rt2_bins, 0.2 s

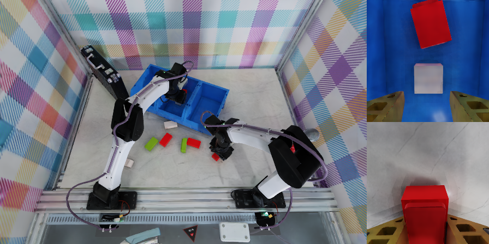R 198 -156 17, -1 -1 -100, -72 -69 1, 31. L 489 37 56, 31 -13 -94, -41 -91 -1, 44. Camera -109 -2 852, 50 1 -87, -1 -100 -1

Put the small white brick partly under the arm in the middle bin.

0 128 128 128 128 128 128 255 121 132 143 128 128 129 136
